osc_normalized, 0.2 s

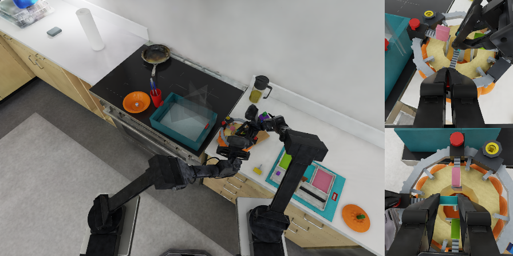R 439 -240 162, 24 62 -75, 89 -44 -8, 24. L 371 -207 173, 86 -16 -48, -19 -98 -1, 0. Camera -99 -23 1082, 51 2 -86, 5 -100 1

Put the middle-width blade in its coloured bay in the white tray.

[0.037, -0.021, -0.001, 0.000, 0.000, 0.000, 1.00, 0.000, 0.000, 0.000, 0.000, 0.000, 0.000, 1.00]
